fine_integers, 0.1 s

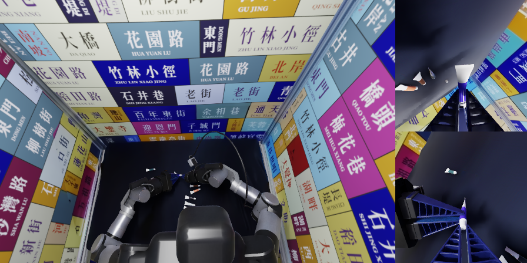R 423 81 113, 27 75 -60, 53 -64 -56, 9. L 429 111 99, 52 -63 -58, 80 13 58, 12. Camera 45 -12 1314, 49 -1 -87, -3 -100 -1
42279,8126,11346,-22334,-5116,-6095,946,42944,11100,9935,16253,14609,-544,1163

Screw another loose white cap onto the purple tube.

42365,8145,11332,-22430,21,-3651,276,42944,11098,9938,16265,14608,-560,840
